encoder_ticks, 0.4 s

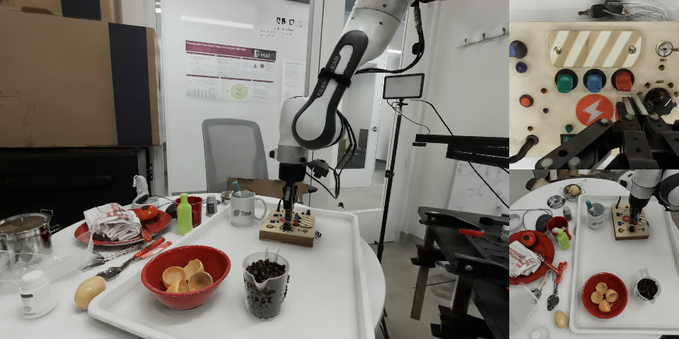R joints -31 43 9 -118 -16 160 -17, 533 -191 58, 0 3 -100, -14 99 3, 0. Camera 350 484 336, 39 -90 -19, -91 -41 2
1692,2533,2150,704,1865,3871,1858,0

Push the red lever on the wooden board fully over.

1698,2525,2131,680,1852,3893,1859,0
